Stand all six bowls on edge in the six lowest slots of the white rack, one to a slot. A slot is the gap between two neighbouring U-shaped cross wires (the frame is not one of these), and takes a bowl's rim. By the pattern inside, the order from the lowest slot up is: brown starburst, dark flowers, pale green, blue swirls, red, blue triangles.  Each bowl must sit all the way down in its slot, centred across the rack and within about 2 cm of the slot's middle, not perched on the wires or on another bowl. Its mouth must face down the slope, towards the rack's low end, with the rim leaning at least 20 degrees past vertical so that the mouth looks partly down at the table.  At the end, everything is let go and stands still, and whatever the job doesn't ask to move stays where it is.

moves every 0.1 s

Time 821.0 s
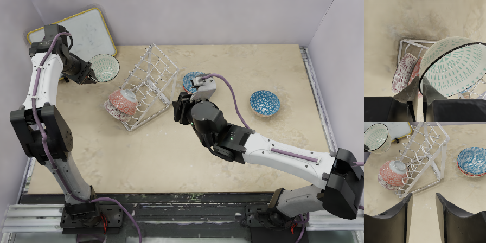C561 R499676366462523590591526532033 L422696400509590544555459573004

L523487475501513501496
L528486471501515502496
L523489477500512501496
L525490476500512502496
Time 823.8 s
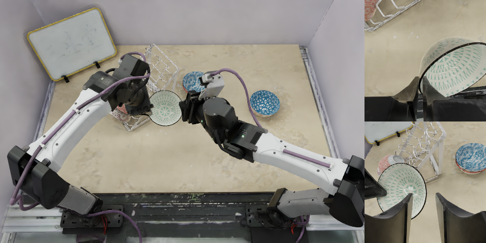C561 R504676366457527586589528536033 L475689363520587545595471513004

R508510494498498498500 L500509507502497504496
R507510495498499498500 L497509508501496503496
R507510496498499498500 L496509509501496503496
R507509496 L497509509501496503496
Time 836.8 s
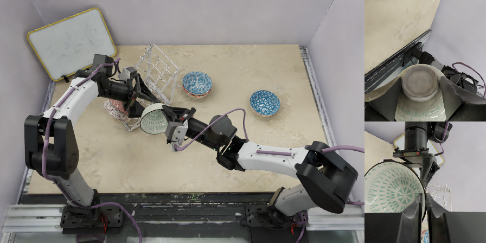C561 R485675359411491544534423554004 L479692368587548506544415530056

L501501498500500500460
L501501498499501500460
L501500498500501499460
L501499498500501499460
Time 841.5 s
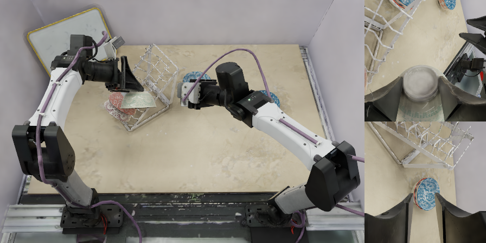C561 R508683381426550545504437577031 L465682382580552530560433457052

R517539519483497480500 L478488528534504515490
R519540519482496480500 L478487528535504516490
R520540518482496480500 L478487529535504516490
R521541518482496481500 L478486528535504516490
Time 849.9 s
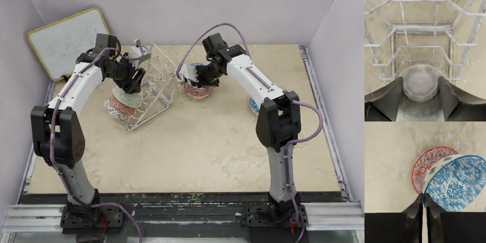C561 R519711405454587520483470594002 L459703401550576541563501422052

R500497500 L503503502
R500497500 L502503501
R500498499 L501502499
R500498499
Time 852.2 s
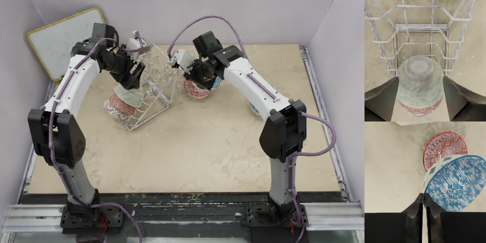C561 R516699396466587536539478589002 L459693399549578540563500423065

R499497482498532505499 L517482485491490485500
R494495487500532507499 L523489487488487483500
R490495490503532509499 L526492488487486482500
R487495493504532511499 L529493489487486482500
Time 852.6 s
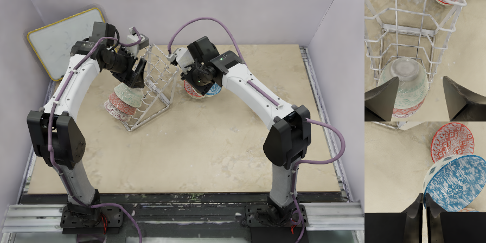C561 R513696390469585544561482577002 L464691396554575538571484431065

R486496495505532511499 L528494490487486481500
R484494497506531513499 L524497490486486482500
R482494499507531514499 L520500489484486483500
R482493499508530515499 L516501488483486484500
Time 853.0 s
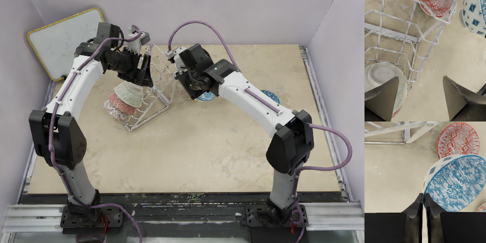C561 R507694387471579554579488560002 L470690394559572537575466444065

R483492499509530515499 L514501488482487485500
R484490499509529516499 L512502488481487486500
R486489498509529517499 L510502488480487487500
R489488497508529518499 L508503488479486488500
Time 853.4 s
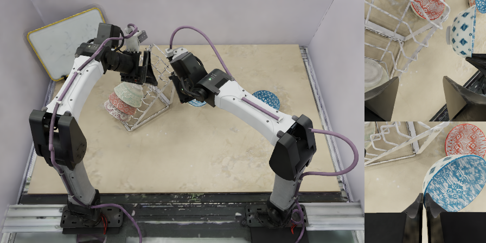C561 R500691383472572564591498542002 L474688392563569534576450459065

R491488496508529519499 L506504488478486488500
R493487495508529519499 L505504488477486489500
R494487494508529520499 L504504488477486490500
R495487493509528520499 L503504489476485490500
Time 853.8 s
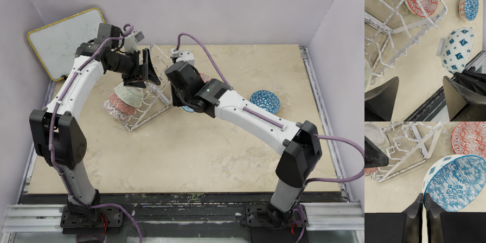C561 R496686379474564572596512524002 L476687389566569531575438478065

R497488493509528521499 L503503490476485491500
R499488493509527521499 L503502490476485491500
R500487494509527522499 L504501490477485491500
R501487494509527522499 L504499491477485491500
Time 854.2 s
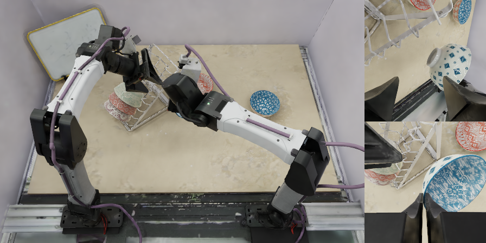C561 R494683373477556580595530507002 L478687387567570526572431500065

R502487494509527523499 L505498491477485491500
R503487494509526523499 L505499490477485491500
R504489496508525522499 L505499491478486491500
R506492500507521517499 L504500492482489493500
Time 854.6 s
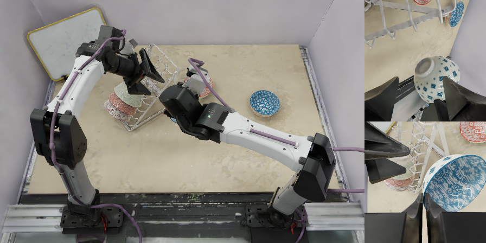C561 R492678368480547586587548494002 L480685385569569523566428521065

R506493502507519515499 L504502491483491494500
R506496503507518514499 L504504491484492495500
R505496502507517513499 L504504490484492495500
R505497502506515511499 L504505490486494496500
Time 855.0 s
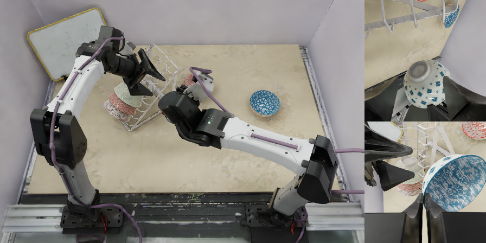C561 R491676367483542589580559488002 L481684385569569522561428533065

R504496503506515511499 L505506489486495496500
R505496504506515511499 L506507488485495496500
R505498504506514510499 L505508488486495496500
R505500504505512507499 L503509489488496497500
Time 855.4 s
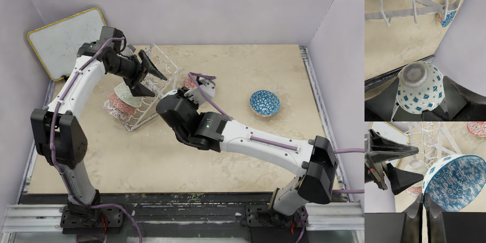C561 R490674366484538591572567484002 L482684384570568520557429541065

R507503505505510504499 L501509491490498498500
R507503506504509502499 L501508492493499498500
R508504505504508501499 L500507492494500498500
R507505505503507500499 L500507493495500498500
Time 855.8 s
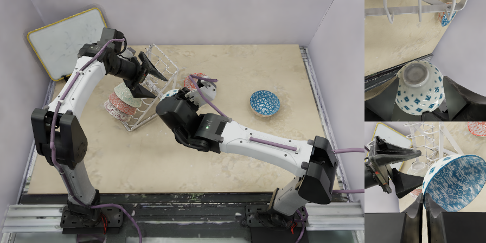C561 R491673367486536592570570483002 L483684383571568518556430545065

R507505504503506499499 L500506494496500499500
R505503503502505499499 L500504496
R503502503501503499499 L499501498
R501502502
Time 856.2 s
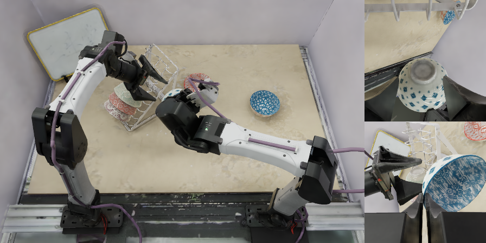C561 R492673367491533594568571482002 L483686381571568515555432548065

R500503501
R499503500 L499498500
R499503500 L499498501
R499503500 L499498501
R499503500 L499498501
R499503500 L499498501
R499503500 L499498500
R499503500 L499498500
R499503500 L499498501
R499503500
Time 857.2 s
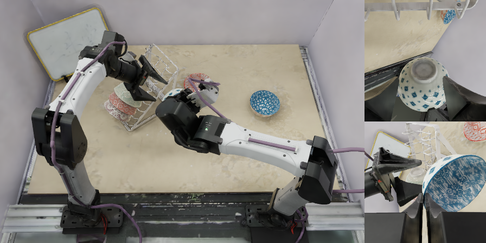C561 R492673367491533594569571482002 L483686381571568515555432548065

R499503500
R499502500
hold
hold
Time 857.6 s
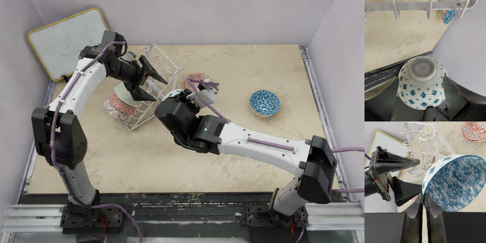C561 R492674367491534594569570481002 L483686381571568515555432548065

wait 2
L508503501499500499500
L516506501499501497500
L521509500498501497500
L524513496497502498500
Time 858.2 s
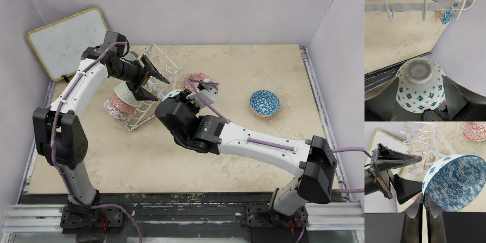C561 R492675367491534594569570481002 L486686381572567516554430547065

L522514495497502498500
L516512497497501499500
L512512498
L511511498
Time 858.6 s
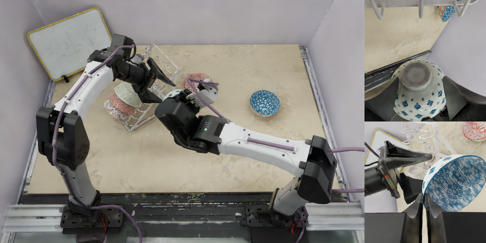C561 R492675367491534594569570481002 L490688380573566514554430547065

L511512496
L511512494
L510509495498501500500
L507506497
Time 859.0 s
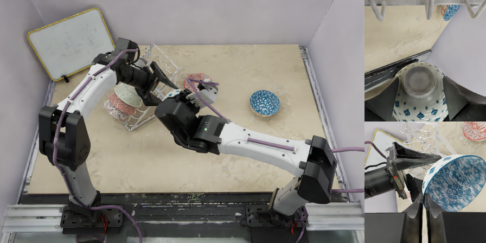C561 R492674367491534594569570481002 L492691379574567512554431548065

L505503499
L505504499
L505504499
L505504498499500501492
